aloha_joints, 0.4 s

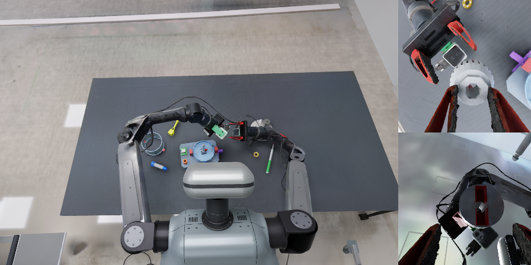R joints 7 156 -132 107 -84 33, 472 -115 178, -7 92 39, -96 4 -28, 59. L joints -40 165 -85 -1 57 63, 461 -59 219, 3 -53 -85, -60 67 -44, 26. Camera 23 44 1189, 40 1 -92, -3 -100 -2
[-0.694, 2.874, -1.477, -0.020, 1.002, 1.104, 0.28, 0.119, 2.717, -2.311, 1.862, -1.471, 0.585, 0.64]

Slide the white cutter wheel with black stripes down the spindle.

[-0.694, 2.874, -1.477, -0.020, 1.002, 1.104, 0.00, 0.117, 2.716, -2.315, 1.856, -1.472, 0.592, 0.65]
